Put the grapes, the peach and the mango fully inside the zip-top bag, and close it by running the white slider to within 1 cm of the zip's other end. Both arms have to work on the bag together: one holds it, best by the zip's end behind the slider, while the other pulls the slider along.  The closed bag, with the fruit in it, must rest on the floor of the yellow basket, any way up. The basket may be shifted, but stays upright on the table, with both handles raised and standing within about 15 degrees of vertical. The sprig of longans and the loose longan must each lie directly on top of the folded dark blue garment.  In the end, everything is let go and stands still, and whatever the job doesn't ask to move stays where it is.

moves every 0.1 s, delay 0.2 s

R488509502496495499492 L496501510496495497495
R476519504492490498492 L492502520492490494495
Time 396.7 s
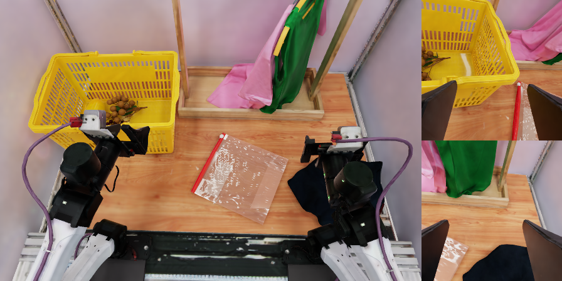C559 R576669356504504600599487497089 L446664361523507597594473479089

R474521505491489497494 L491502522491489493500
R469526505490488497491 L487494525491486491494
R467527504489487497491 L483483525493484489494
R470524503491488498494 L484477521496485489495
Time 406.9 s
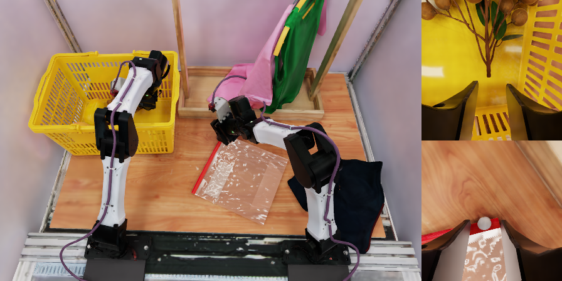C559 R507737398444570544562500579038 L436723422451586518494476597037

L500496500
L500496500
L500496500
L500497500
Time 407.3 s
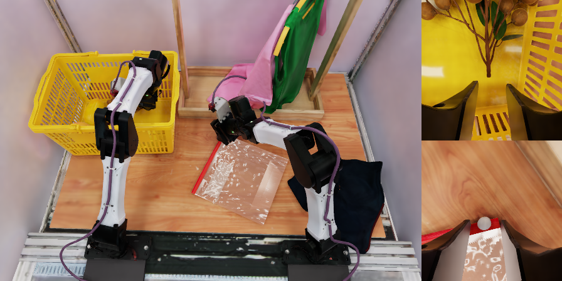C559 R507737398444570544562500579038 L436723422451586518494476597037

L500498500
hold
hold
hold
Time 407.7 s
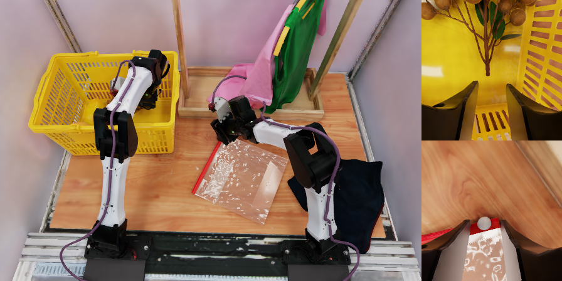C559 R507737398444570544562500579038 L436722422452585519494475597037

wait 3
R500500499
R500501498
R500501498500500500462
R501501498500500500462
R501501498500500500476
R501500498500500500483
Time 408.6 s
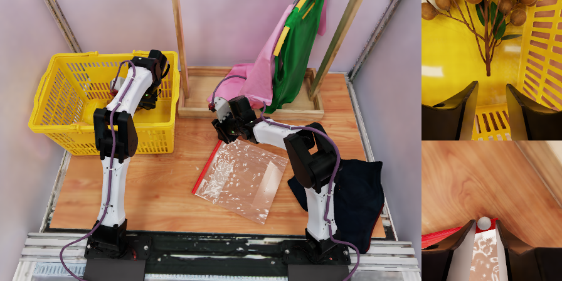C559 R507737398444570544562500579017 L436722422452585519494475597037

R501500498500500500483
R501500498500500500483
R491494495500492501490 L499509502499499500500
R481487493501485501490 L497518503
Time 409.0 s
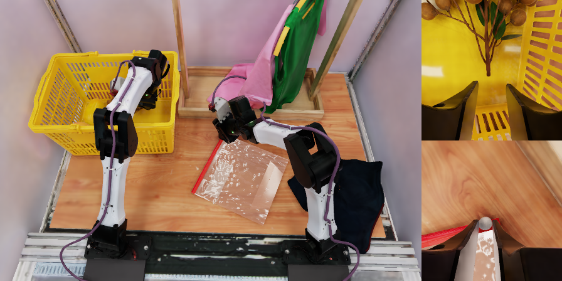C559 R507737398444570544562500579017 L436722422452585519494475597037

R472482489501477501490 L496526504499498500500
R465477487501472501490 L495533504
R463479482500469501490 L494532507500497500500
R466487476498469500490 L494531508
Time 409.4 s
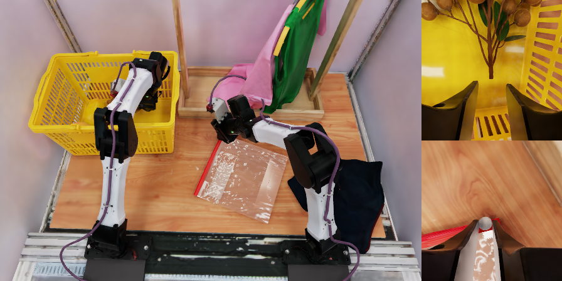C559 R502733397439569538551499586017 L436725421451586517494477597037

R471498469496468499490 L493529509
R474504465496468498490 L491532508
R477505464496468498490 L491527506
R479504463497468499490 L491524505
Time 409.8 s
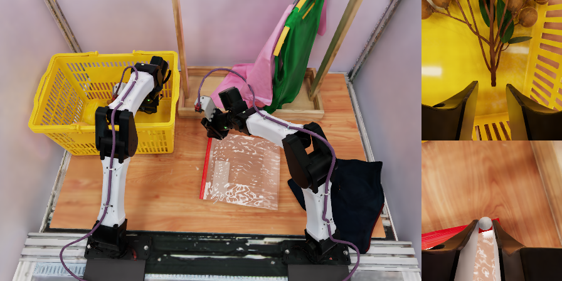C559 R494728394431568524531498595017 L436729422451585518493475597037

R483503462497468500490 L492522503
R488504461497468500490 L494521502
R492504461496468500490 L493521501497499501500
R493503462496468500490 L493521501497499501500
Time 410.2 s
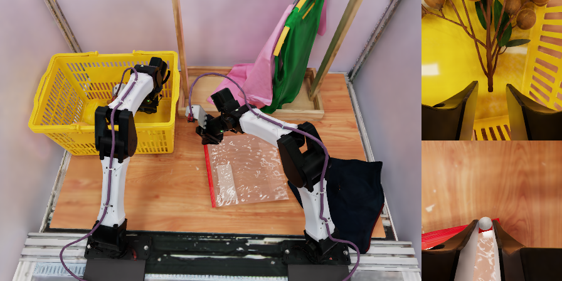C559 R489729386429570505504498600017 L435730423452585520492473596037

R493503462496467501490 L494519500497499501500
R493503462496467501490 L496514499
R493503456495467501490 L498505500
R492502450494467500490
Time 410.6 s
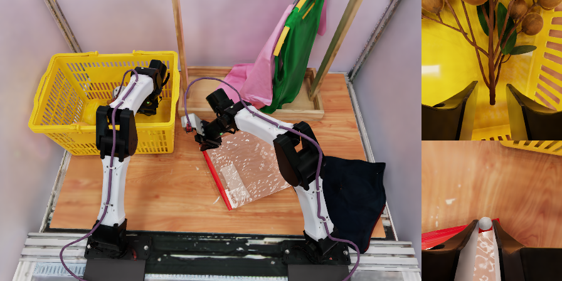C559 R488729379431571487478497597017 L434735423451585517491475597037

R494503445494468500490 L501497501
R496503445493470500490 L501497501
R499503455493477501490 L501497501
R503504462493480501490 L501497500
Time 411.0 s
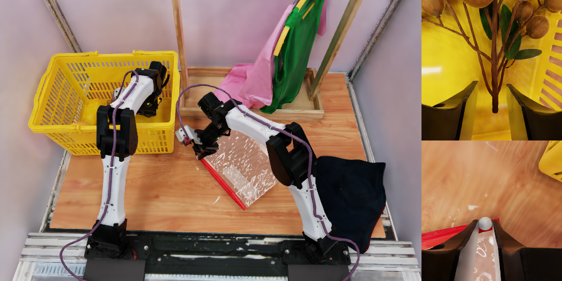C559 R485730367440572466448497585017 L433736423451585517491476597037

R505504468493482501490 L501497501
R505505470493483501490 L501497500
R503504471493485501490 L501497500
R502505474493487501490 L501497500
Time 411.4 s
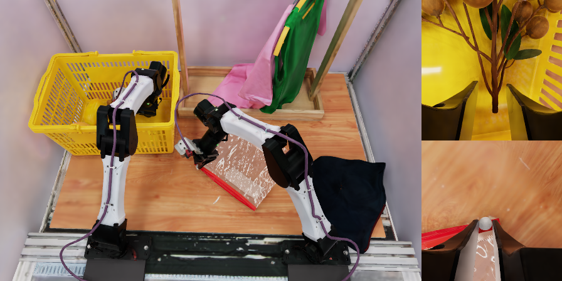C559 R486731362445572458436497577017 L433736423451585517491476597037

R501504478493490501490 L501497500
R502506480493492501490 L501497501
R502507481492493500490 L501497500
R502507480492493500490 L501497501
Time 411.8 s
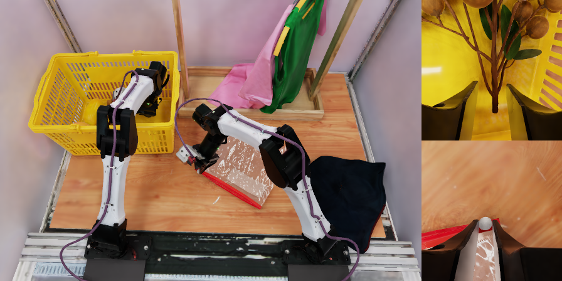C559 R486733358450572452428496570017 L433736423451585517491476597037

R502508480492494499490 L501497501
R501506481492495499490 L501497501
R501503483492496499490 L501497501
R502503484492497499490 L500497502
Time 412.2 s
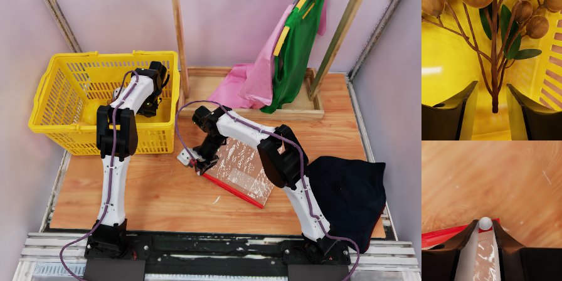C559 R486735357452572451425495566017 L433736423451585517491476597037

R502503484491498499490 L500497502
R502502485492498499490 L500497501
R502502486492499499490 L501497501
R501499489494499499490 L500497502
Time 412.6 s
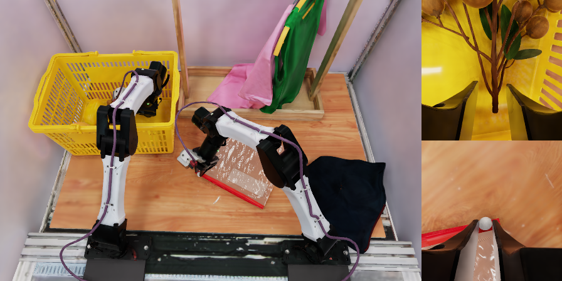C559 R487736355453571448424497565017 L433736423451585517491476597037

R500497494496500500490 L500498501
R499496498 L500498501
R499497501 L501498501
R499499502 L500498501
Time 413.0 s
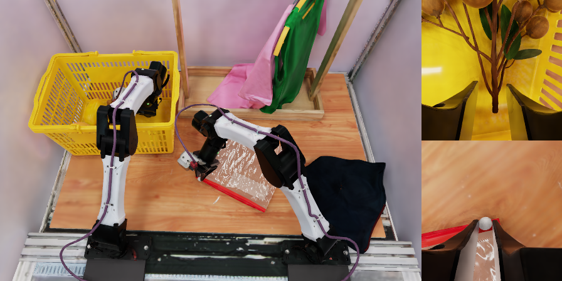C559 R487736352454569444424501565017 L433736423451585517491476597037

L500498501
L500498501
L501498501
L500498501
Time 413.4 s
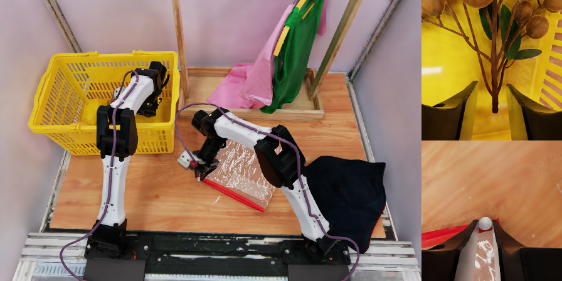C559 R487735352453568444424501565017 L433736423451585517491476597037

L500498501
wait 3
R500500502501500500519 L500499500500500500464
R500500501501500500519 L500499500500500500464
R500500501501500500517 L500499500500500500477
hold
hold
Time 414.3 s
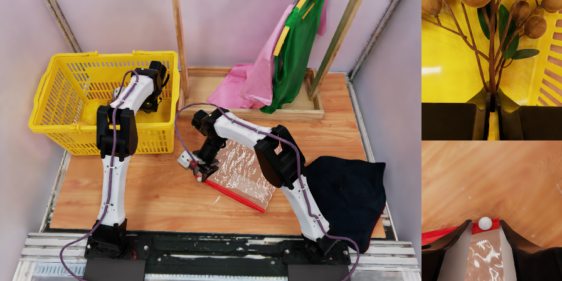C559 R487735352453568444424501565034 L433736423451585517491476597004

hold
hold
R501481500 L500485499
R502461500 L500470497
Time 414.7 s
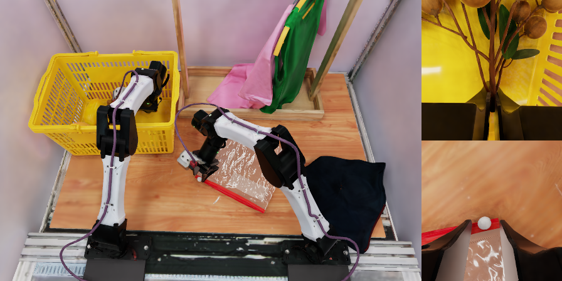C559 R487735353453568444424501565035 L433736424451585517491476597004

R508446500501504501500 L500457495
R517438497502507502500 L500452491
R532439493502515503500 L499446484499504500497
R542440492503520505500 L498443478498508500497
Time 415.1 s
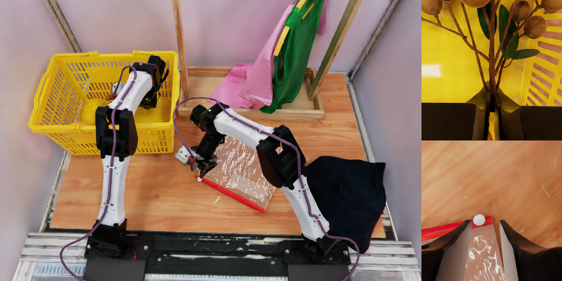C559 R486727354451568446424498565035 L434727424451585518491474596004

R547446496504525508500 L496438470497515500497
R544450502506527510500 L497434466497520500497
R539455504507528511500 L499441468496524500497
R537456503507527512500 L498453469495526501497
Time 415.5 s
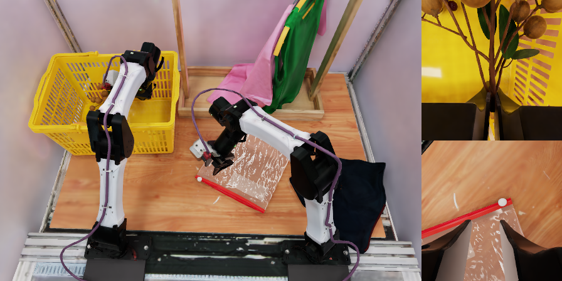C559 R499712350441569457437494577035 L433709421452584524499472596004

R534458503506526512500 L498477478493526502497
R533460503506524511500 L499494486492526502497
R525468503504520509500 L501505494493522501497
R526472502503519509500 L503504501495522500497
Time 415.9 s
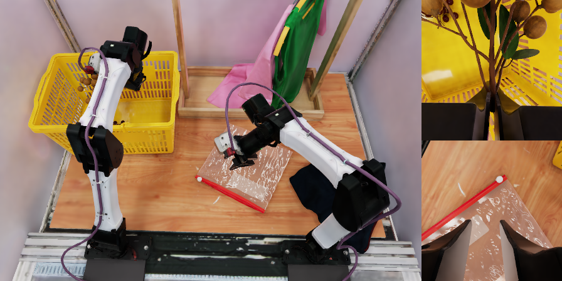C559 R512699350427565480460483590035 L432688413458583537521469593004

R528473502503519508500 L503500503498523500497
R527477501502517508500 L503497504499521499497
R529473503503518508500 L503493504501521499497
R531474504504518508500 L503491505502521499497
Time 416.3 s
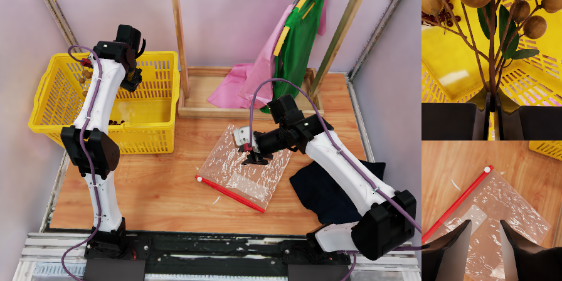C559 R521691351420560498480476595035 L432686411464584541539474588004

R530477505503517508500 L504493506502521499497
R532476506503517508500 L504493506502521499497
R533475506503516509500 L505493506502522499497
R532478505503515508500 L505494507502521499497
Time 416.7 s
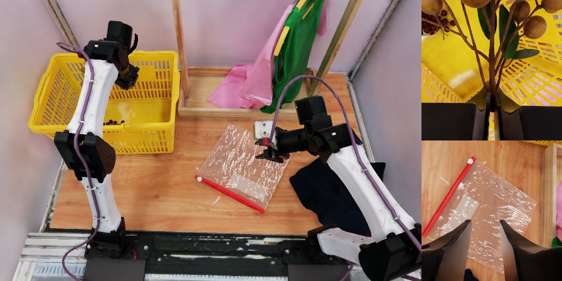C559 R533681353418554518502470595035 L432681411473583548556473578004

R533477503503515508500 L505491508502522498497
R532475502503515508500 L505487508504523498497
R531475502503514508500 L505483509505522498497
R532472503503515509500 L506483509505522498497
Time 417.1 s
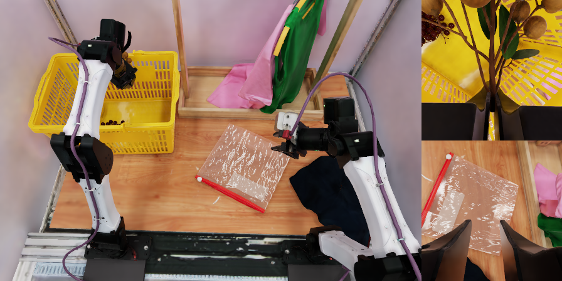C559 R544675356420548536521466592035 L431679411481584551570475567004

R532468503505515509500 L507481509505523498497
R530468503505514509500 L507484508504522498497
R530467502506514508500 L506490508502523498497
R531467503506514508500 L506498508500524498497
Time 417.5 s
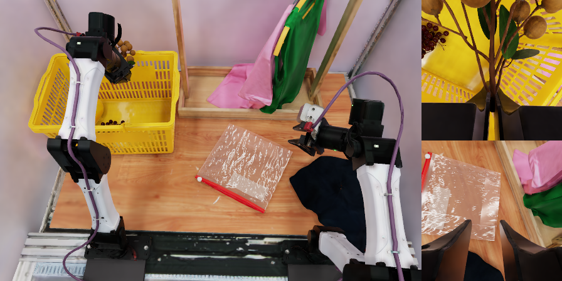C559 R555670358424543550538466586035 L431672411490581558580472553004

R530470503505513508500 L507503510498523498497
R531469503505514508500 L507510510497517498497
R529470503505513508500 L507513509497512497497
R527471503505513508500 L507517507496508497497
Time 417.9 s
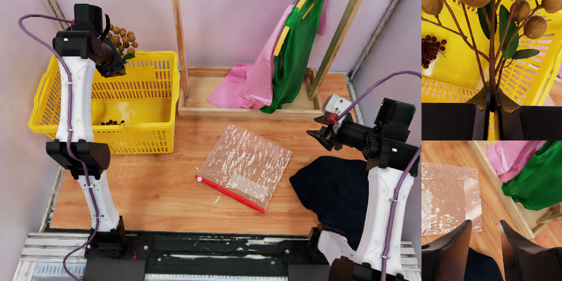C559 R566662360432536564554465576035 L431665411500579562588471537004

R518478502504508506500 L506515509497505497497
R515480503504507505500 L505514511498504497497
R514480504505506504500 L505513513499503496497
R516481505505507504500 L504511513500502497497
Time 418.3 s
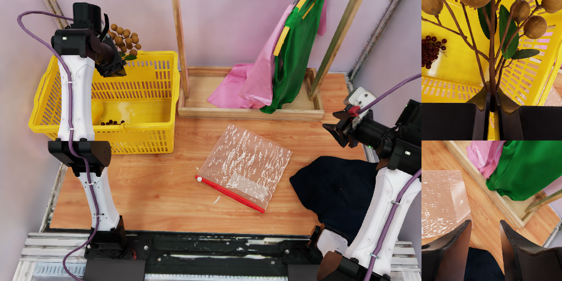C559 R575656361440530574566467567035 L432666410503580560590472533004

R515482505505506503500 L503507511
R513483505505505502500 L502503508
R511484505505504501500 L501503505
R510485504505504501500 L500503502
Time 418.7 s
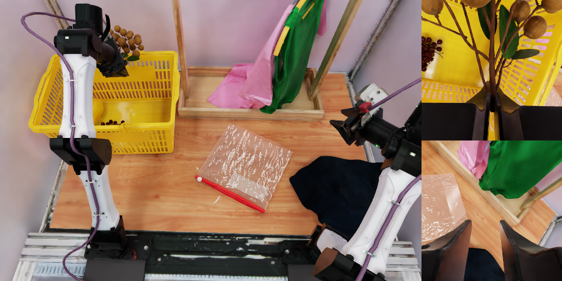C559 R579653362444527579572469562035 L433668412506580559590470531004

R510485504505504501500
R510485504505504501500
R508486504504503500500
R506487503504502500500 L499500498
